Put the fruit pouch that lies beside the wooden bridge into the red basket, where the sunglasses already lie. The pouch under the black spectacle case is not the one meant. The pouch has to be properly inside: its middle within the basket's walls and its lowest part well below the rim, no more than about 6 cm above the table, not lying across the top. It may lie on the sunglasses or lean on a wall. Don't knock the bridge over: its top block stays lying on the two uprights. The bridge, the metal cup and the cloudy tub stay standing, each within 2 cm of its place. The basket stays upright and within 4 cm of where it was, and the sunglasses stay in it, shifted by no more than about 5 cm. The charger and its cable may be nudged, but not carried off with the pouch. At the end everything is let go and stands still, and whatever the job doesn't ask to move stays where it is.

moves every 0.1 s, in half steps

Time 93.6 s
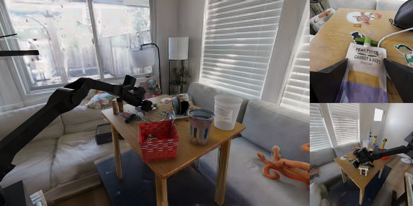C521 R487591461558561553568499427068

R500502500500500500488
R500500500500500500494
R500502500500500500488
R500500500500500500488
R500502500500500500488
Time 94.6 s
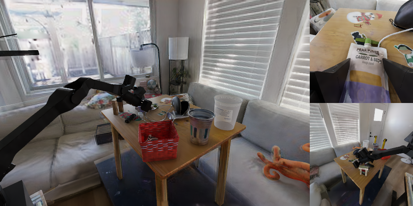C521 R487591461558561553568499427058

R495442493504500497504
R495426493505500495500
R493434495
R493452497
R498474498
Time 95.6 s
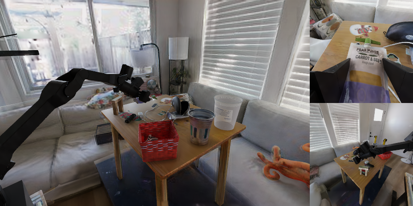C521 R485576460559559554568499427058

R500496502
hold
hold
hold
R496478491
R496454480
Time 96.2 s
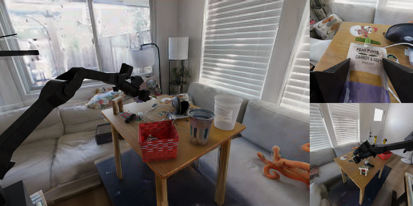C521 R485573459560559554568499427058

R491418463
R489392451502500498500
R497416419499508506500
R506446393495514515500
R519486370490520520500
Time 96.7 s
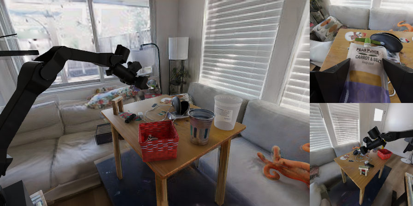C521 R485554441560563549563501423058

R523500359490522522500
R523508359492524522500
R521508360492524524500
R522508357490524524500
R521508360490522524500
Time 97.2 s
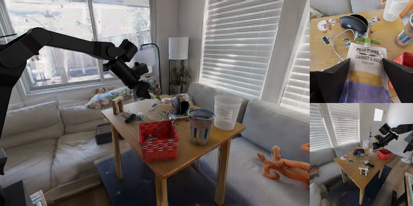C521 R490554405554578531545504411058

R523506359490522522500
R522508357490522522500
R522506366492522522500
R518506377493520520500
R512506410495514515500
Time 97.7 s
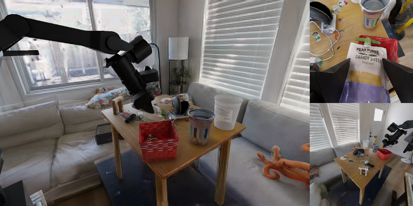C521 R495555375545588517527505404058

R508504435496510511500
R505500471497504505500
R500500492
hold
hold
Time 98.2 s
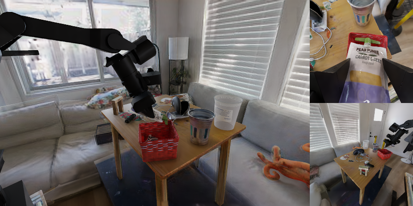C521 R496555367541590513523504403059

hold
hold
R505514503501502506500
R509528504500504512500
R514544508499506516500
R516554507498508521500
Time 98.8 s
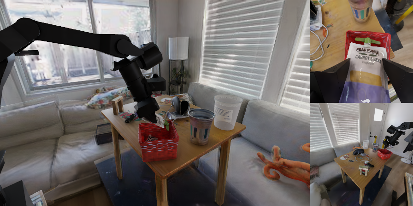C521 R498561368534593512520505402059

R514552508499506518500
R511548504499506514500
R507544503500504510500
R507540503499502506500
R505542503499500506500
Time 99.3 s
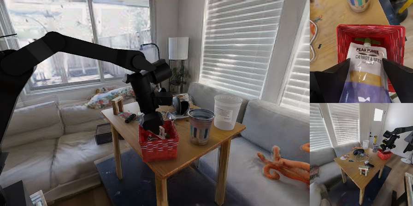C521 R500573368525596509516505401059

R504544501
R502538502501500504500
R502530502
R502516500
R500508500
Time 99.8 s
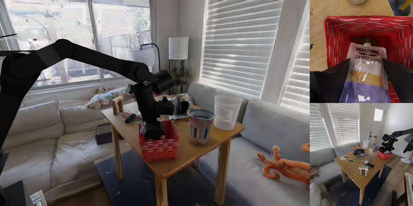C521 R501580369523597509516506401059

hold
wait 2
R498500500500500502514
R500500498500500502508
hold
R500500500500500500494
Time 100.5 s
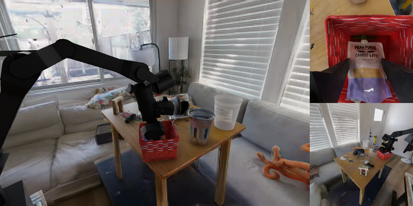C521 R500580369522597510516507401063

R498486498498500500505
R496470499
R493440497
R491420496
R491410494502500500520
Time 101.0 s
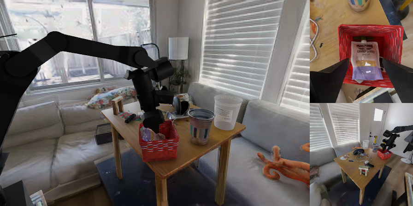C521 R499567368522597509516506401070

R491408494502500500520
R493428497500500500511
R495448497
R498478498
R500494498
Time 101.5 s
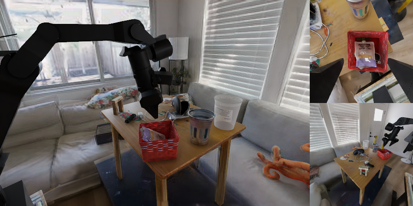C521 R499554368522597510516506401086

hold
hold
hold
hold
hold
